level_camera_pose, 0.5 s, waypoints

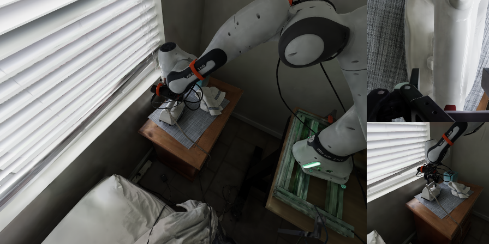R -59 709 567, 0 100 1, -91 0 41, 66. Camera 818, 0 86 52, 100 0 0
R485677392500600501409500541066

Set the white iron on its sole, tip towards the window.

R486677392500600500409500541021
